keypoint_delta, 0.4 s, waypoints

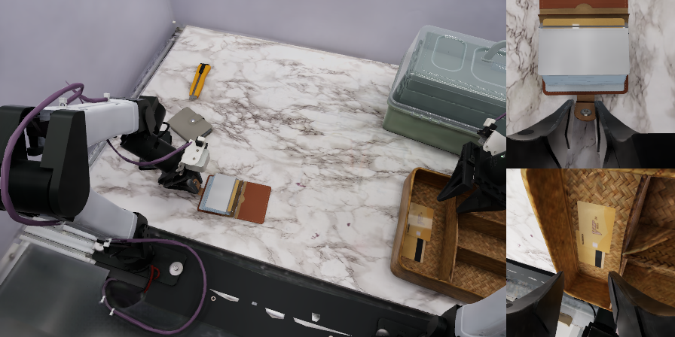R 410 615 298, -34 93 14, 86 37 -34, 46. L -138 675 368, 72 67 -18, -23 0 -97, 20. Camera 714, -1 85 52, 100 1 0

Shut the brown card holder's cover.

R425458545508508482504499488 L500500500502500508498500492
